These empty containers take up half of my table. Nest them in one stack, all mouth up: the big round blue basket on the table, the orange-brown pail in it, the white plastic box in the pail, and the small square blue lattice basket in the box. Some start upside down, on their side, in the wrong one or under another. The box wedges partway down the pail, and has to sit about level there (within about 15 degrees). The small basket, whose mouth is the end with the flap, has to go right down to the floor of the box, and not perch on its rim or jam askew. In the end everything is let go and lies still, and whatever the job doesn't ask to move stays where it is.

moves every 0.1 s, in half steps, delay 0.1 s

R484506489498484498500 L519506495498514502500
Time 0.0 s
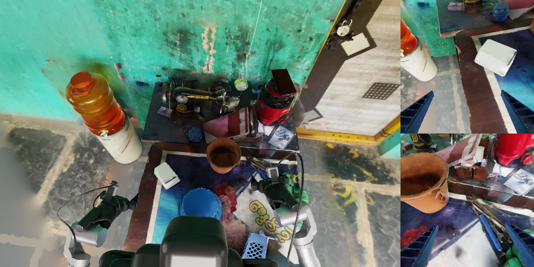C560 R572775353482557581598501521104e596748236 L413777335526558577595500468103e388749220

R468510477495470495500 L541512489496530503500
R467516471495468493500 L549518488495534505500
R460518470495466493500 L549518490497534505500
R458522467493466493500 L554518487497534505500
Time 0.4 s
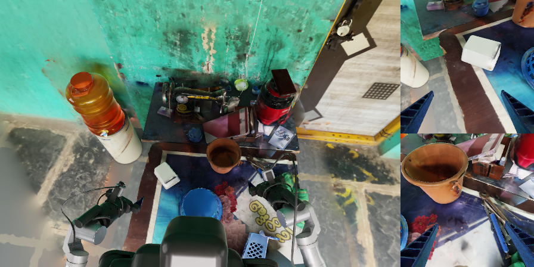C560 R564778348466560572590498544104e599743235 L423780333541561568585502447103e383746223

R458522467495466493500 L554520487497534505500
R455524465495464493500 L560520485495536505500
R453524463493464493500 L558520486495534505500
R453522463492466491500 L560518485497534505500
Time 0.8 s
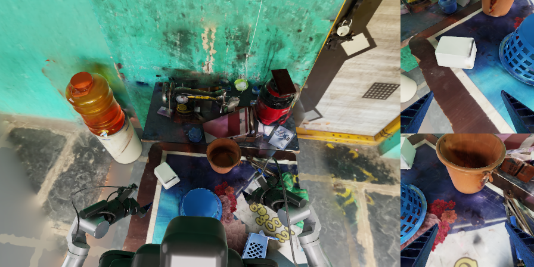C560 R554782340452565559575496566104e601740237 L435784330554565554569503427103e379745231

R451522464494466491500 L562520485497534505500
R449522464495464493500 L562520485497536505500
R449522464493464493500 L562520485495536505500
R451522464493464493500 L560520485495534505500
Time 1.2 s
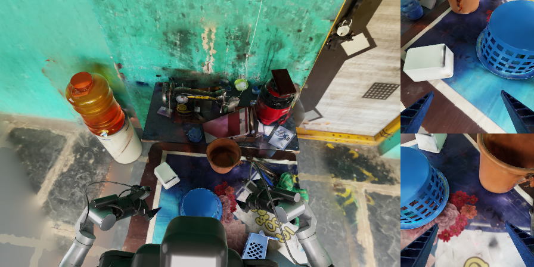C560 R544787333443570543556495583104e602738242 L447788327563568537548503412103e378746242

R451520464495464493500 L560518485497534505500
R455520465495466493500 L558518486497536505500
R458518467495466493500 L554518487497534505500
R472512480495478495500 L533510492499520504500
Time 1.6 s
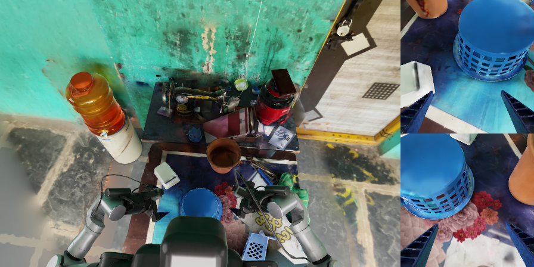C560 R534791325438575525533496594104e602738248 L459792324568571519525502403103e379747254

R475510484495482497500 L529508493498518502500
R474510480495480497500 L531510491496520503500
R474510480497478496500 L531510493496520503500
R484506489498486498500 L521506494498514502500
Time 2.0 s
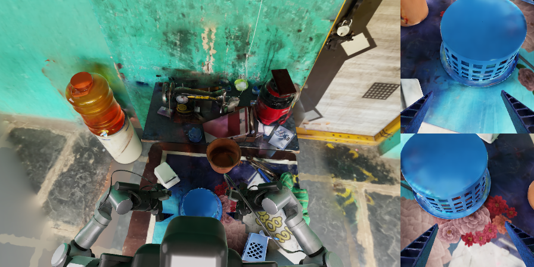C560 R529793322438577514519498598104e601739254 L465793322568573509511501401103e382748262

R488506490498488498500 L516504497498512502500
R488506490497488496500 L515506495498512502500
R486506490498490498500 L516504497498510500500
R489504494500490498500 L513504496498508500500
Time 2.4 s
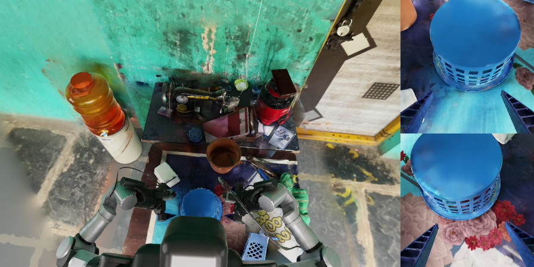C560 R527794320438578508512499599104e600740257 L468794321568574503504500400103e384749267

R493504493498492498500 L510504496500508502500
R493502493498492498500 L510504496500508502500
R493504493500492498500 L510504498498508500500
R491504493500492498500 L510504498498508500500
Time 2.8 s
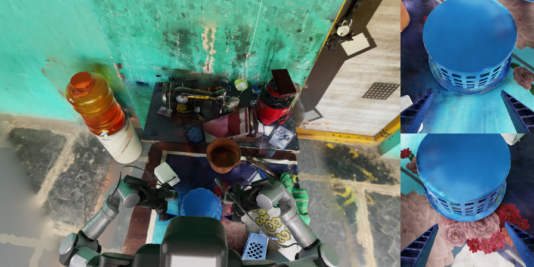C560 R525794319438579504506500600104e599740259 L470795321567574499498500400103e385749270

R493502495 L506502497e498492511
Le495492505
hold
hold
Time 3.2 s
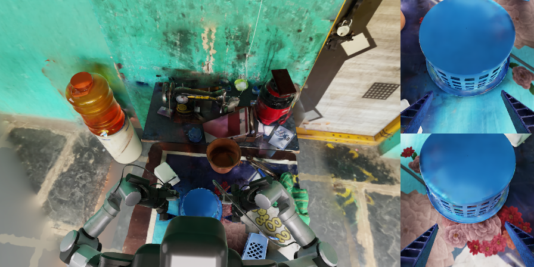C560 R525795318439579503504500600104e598741260 L471795321567574497496500400103e386749272

hold
R480524499 L516520497
R461546499 L530542497
R453550496 L534552494
R471528499 L518530497
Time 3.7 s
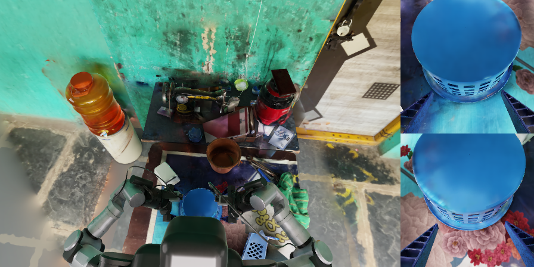C560 R519802318439579503504500600104e595744261 L475802320567574497496500400103e388751272

R484516499 L512518498
R486518502 L513518502
R488512500 L510512498
R492504499e503496504 L506504497e497494505
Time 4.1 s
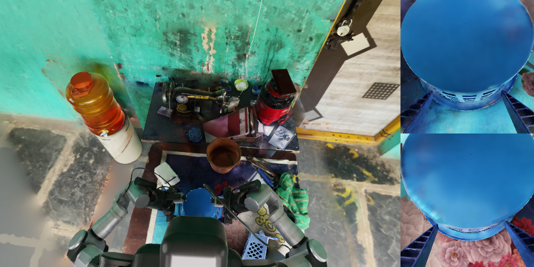C560 R517805318440580503504500600104e593747262 L477805320567575497496500400104e390753272

R492500499499500504494 L506502497500500500494e496494503
R492498499499500504494 L505502495500500500494
R492498499500500502494 L507502495500502498494
R491498497500500502488 L508502497500502498504
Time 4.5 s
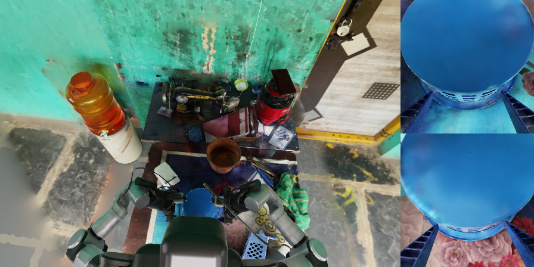C560 R517805318440580502504500600103e593746262 L477805320566575498496500400103e390752272

R489498498500500502494 L508502497
R489496498499500504488 L505500495
R489496498501500504488 L505498495500500498504
R489496498501500504488 L505496495
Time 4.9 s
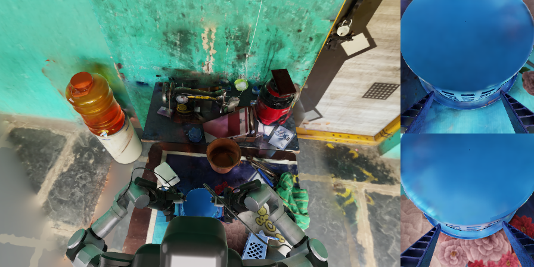C560 R518806319440580503504500600092e593746262 L476805320566575497496500400099e389752272

R487496496501500504492 L505496495
R487494496499500504495 L508496497500500498504
R487494496 L508496497
R487494496 L508496497
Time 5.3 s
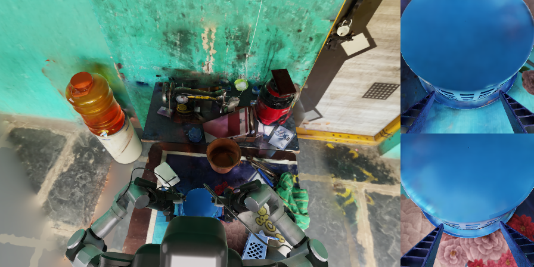C560 R518806319440580503505500600087e594746262 L476805320566575498497500400097e389752272

R487494496499498504507 L510496496
R483492497 L511494496
R481490497 L513492496
R479484496 L515486495
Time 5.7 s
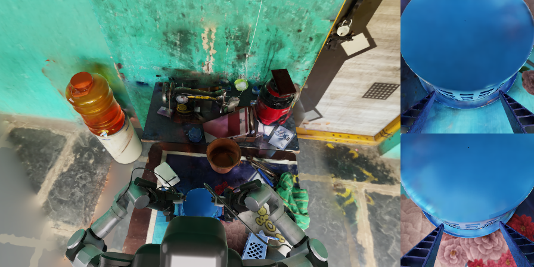C560 R518806319440580502505500600086e594746263 L476805320565576498497500400096e389752272

R475478496 L520480497501502496504
R475450498 L520450497
R477422498501498506500 L520422497501502494500
R478440500503498508500 L520438499501502494500e491480520
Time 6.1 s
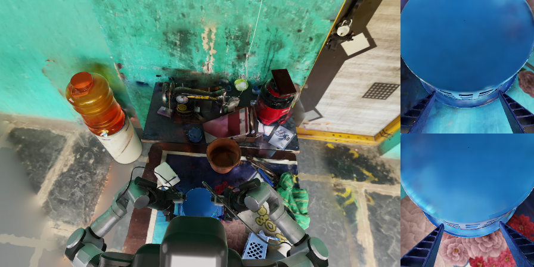C560 R518799319441581502505501600086e594744264 L476798320564576498497499400095e389751274

R477472498503498508500 L520472499501502494500
R479488494501498508500 L521488494501502494500
R479488496501498506500 L519488495501502492500
R477486498501498506500e501494506 L520486497501502492500
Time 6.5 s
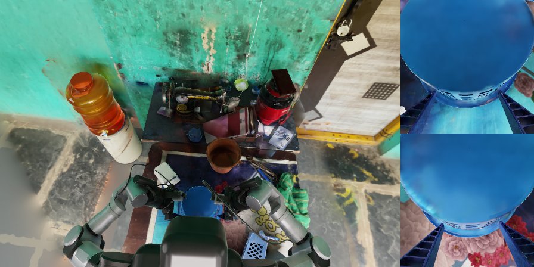C560 R518797319441581503505500600086e595743265 L476796320564577498497500400095e388749275

R477486496501498508500 L520486497501502494500
R477488496501498508500 L520486497501502494500
R477488496499498508500 L519488495501502494504
R477488496499498508500 L519488495501502494500
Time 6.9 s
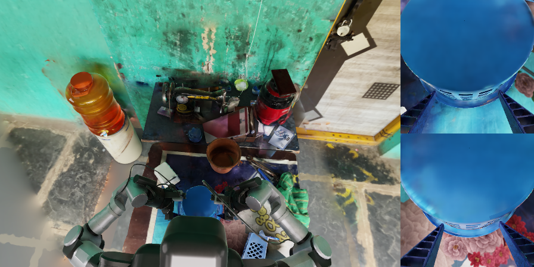C560 R518797319441581503505500600086e596742265 L476796320564576498497500400095e387748276

R477488496499498508500 L519488495499502494500
R477488496501498508500 L519488495499502494500
R477488496501498506500 L519488495501502494500
R477488496501496506500 L519488495501502492500
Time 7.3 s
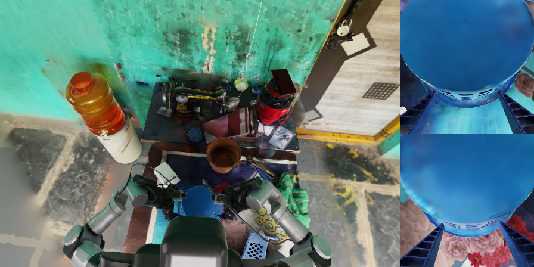C560 R518797319441581503506500600086e596742265 L476796320564577498497500400095e388748276

R477486496501496508500 L519488495501502492500
R477488496501498508500 L519488495499502494500
R477488494499498508500 L519488495499502494500
R477488494499498508500 L519488495501502494500
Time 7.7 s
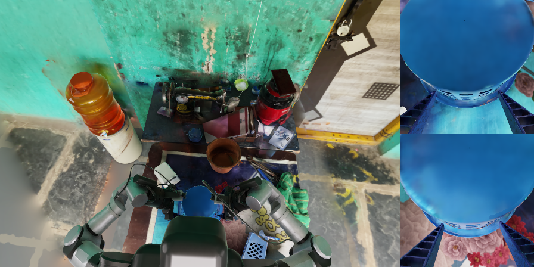C560 R518797319441581503505500600086e596742265 L476796320564577498497500400094e387748275

R477488496499498508500 L519488495501502492500
R477488496501498508500 L519488495501502492500
R477488496501498506500 L519486495501502494500
R477488496501498506500 L519486495499502494500
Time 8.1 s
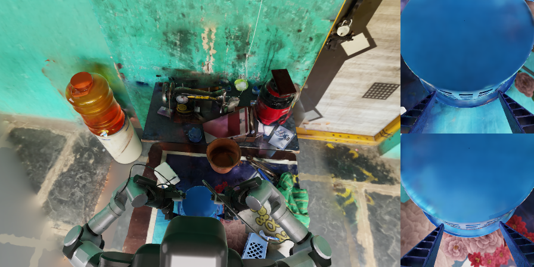C560 R518797319441581503505500600086e596742265 L476796320564576498497500400094e387748275

R477486496501498508500 L519488495499502494500
R477488496501498508500 L519488495499502492500
R477488496501496508500 L519488495501502492500
R477488496501496508500 L519488495501500494500
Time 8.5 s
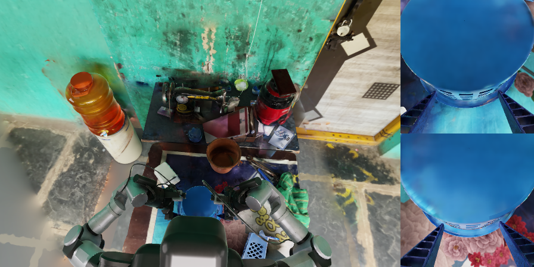C560 R518797319441581503505500600086e596742265 L476796320565576497497499400094e387748276

R477488496499498508500 L519488495501502494500
R477486496499498508500 L520488497501502494500
R477486496499498506500 L520488497501502494500
R477486496501498506500 L519488495501502494500
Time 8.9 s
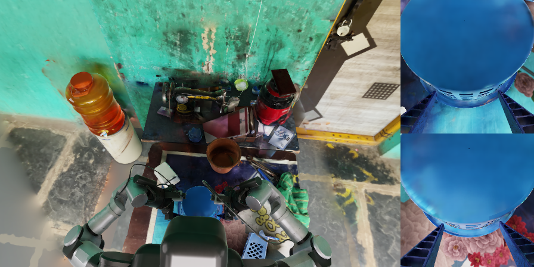C560 R518797319441581503505500600086e596742265 L476796320564576498497500400094e387748275

R477488496501498508500 L519488495501502494500
R477488496501498508500 L519488495499502494500
R477488496499498508500 L519488495499502494500
R477488496499498508500 L519488495501502492500
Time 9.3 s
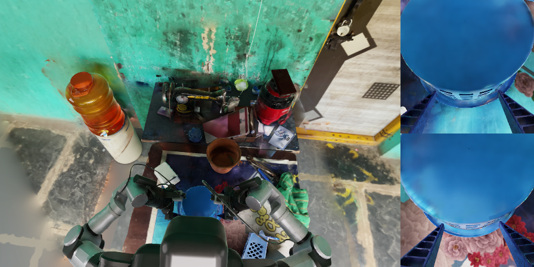C560 R518797319441581503505500600086e596742265 L476796320564577498497500400094e387748276

R477488496501498508500 L519488495501502492500
R477488496501498508500 L519488495499502494500
R477488496501498506500 L519488495499502494500
R477488496501498506500 L519488495501502494500
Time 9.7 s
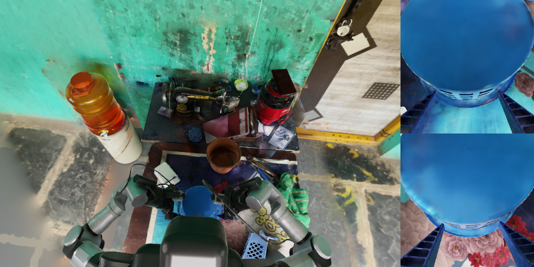C560 R518797319441581503506500600086e596742265 L476796320564577498497500400094e387748275

R477488496501498508500 L519488495501500492500
R477488496499498508500 L519488495501500492500
R477486496499498508500 L520488497501502494500
R477486498501498508500 L520486497501502494500
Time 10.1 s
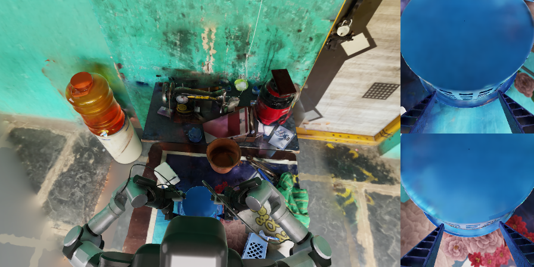C560 R518797319441581503505500600086e596742265 L476796320565576498497500400093e387748275

R477486496501498508500 L520488497501502494504
R477488496501498508500 L519488495499502494500
R477488496501498508500 L519488495499502494500
R477488496501498506500 L519488495501502494500
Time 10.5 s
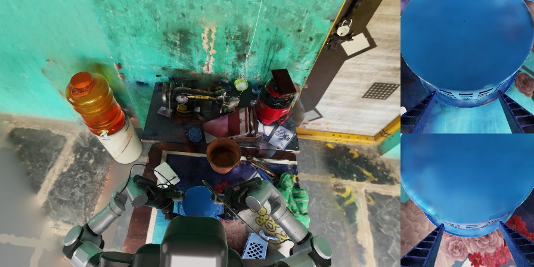C560 R518797319441581503506500600086e596742265 L476796320564577498497500400093e387748275

R477486496501496506500 L519488495501502492500
R477486496501496508500 L519488495499502492500
R477488496499498508500 L519488495499502494500
R479488496499498508500 L521488494501502494500
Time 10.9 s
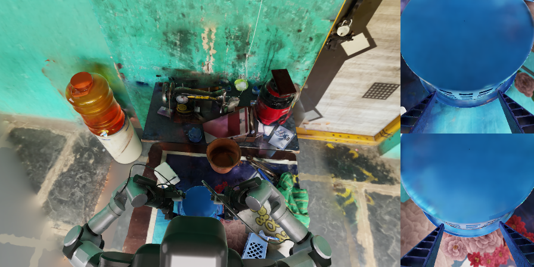C560 R518797319441581503505500600086e596742265 L476796320565576497497499400093e387748275

R479488496499498508500 L521488494501502494500
R477488496501498508500 L519488495501502494500
R477488496501498506500 L519488495501502494500
R477488496501498506500 L519488495501502494500
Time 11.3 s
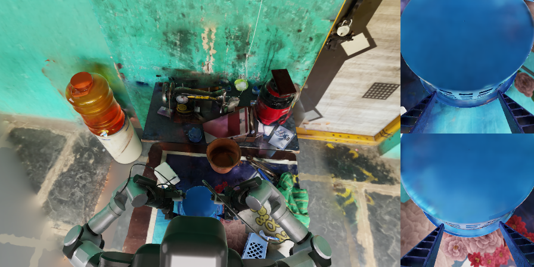C560 R518797319441581503505500600086e596742265 L476796320564577498497500400093e387748275

R477488496499498508500 L519488495501502492500
R477488496499498508500 L521488494501502492500
R479488496501498508500 L521486494501502494500
R479488496501498506500 L520486497501502494500
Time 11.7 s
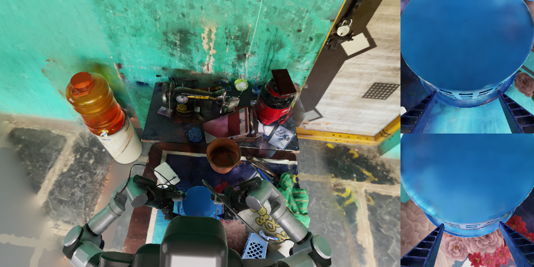C560 R518797319441581503505500600086e596742265 L476796320565576498497500400093e387748275

R477488496501498506500 L520486497501502494500
R477488496501498508500 L519488495499502494500
R477488496501498508500 L519488495499502494500
R477488496501496508500 L519488495499502492500
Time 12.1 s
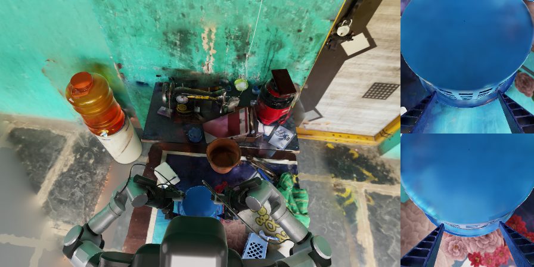C560 R518797319441581503506500600086e596742265 L476796320564577498497500400093e387748276

R477486496501496508500 L519488495499500492500
R477486496499498508500 L519488495501500494500
R479478496487500517500 L520478497487502486500
R479468496472500525500 L518468497472502478500
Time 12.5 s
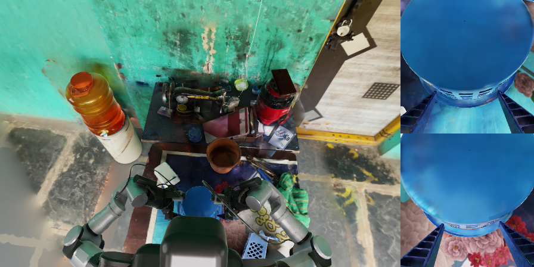C560 R518796318439579500505505600086e595742266 L476796319566575494496495400092e388748276

R480464501468502528500 L519464503465498476504
R478464502468504528500 L519464503465498476500
R478464502468506528500 L519466503465496476500
R478464502468508528500 L519466503466496478500
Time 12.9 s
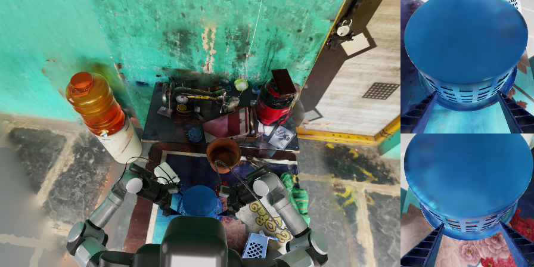C560 R518792318428567484506529595086e593742270 L476791320575562478496471405091e391748280

R478466504468510528500 L519468503466494478500
R478468504468510528500 L519466505466492478500
R478468504468512528500 L519470503466490479500
R480468503468514528500 L521470503466490479500
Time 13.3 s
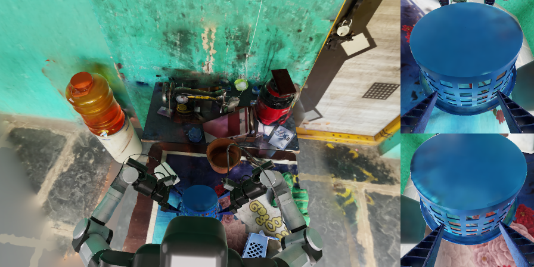C560 R517788317417551476507552585086e589744273 L476787320583546469497448415090e395750283

R479470506468514526500 L521474503466490479500
R479474506468514526500 L519474503466488479500
R479476506468516524500 L519476503464488482500
R478476504468518524500 L520480501464488482500
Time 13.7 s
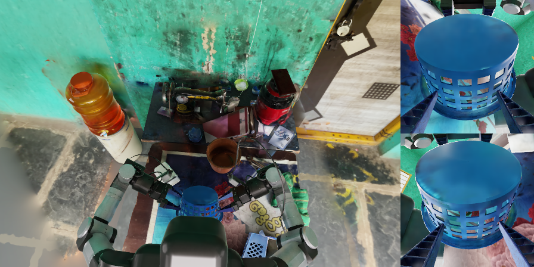C560 R517785317409533475507572569086e587746274 L476784320589530466497428430090e397751284

R480480503469518522500 L520482501465486484500
R480484503469518522500 L520484501465486486500
R479486506469520522500 L520488501465486486500
R480488503467520520500 L520490499465484486500
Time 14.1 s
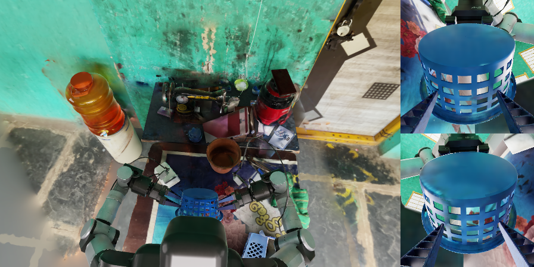C560 R517784317403518482507587550086e586749271 L476783321594515471499413450090e399754282

R480488503467520518500e503510479 L520490499465484488500
R480488503469522518500e508508474 L520490499466484490500
R481492497468520514500 L520490499466484492500e493512473
R481492497468518514500 L520490497468484493500e491512469
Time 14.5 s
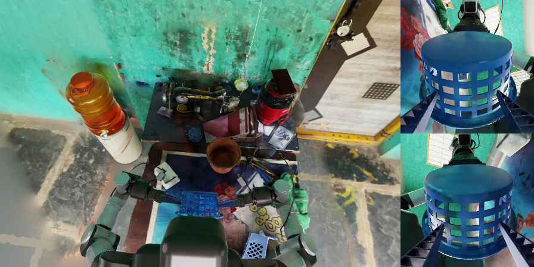C560 R517783317400506496505597526086e587751265 L476783321598505482500403474090e398756277

R482490499469520511500 L519492493469486495500
R482490501469522511500 L519490491469486495500
R481490497469520509500 L519490493467484498500
R481488495469518507500 L519488491467484498500
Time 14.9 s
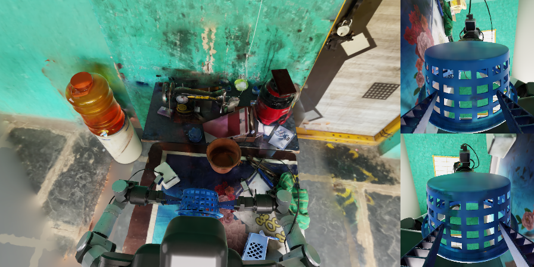C560 R517784318401502512503600501086e589753257 L476783322600503495503400499090e395758270

R481488493483510507500 L518488487483494497500
R480488491497500507500 L518488485497502494500
R481486495501496506500 L518486489501504494500
R481486495501496506500 L518486489501504494500
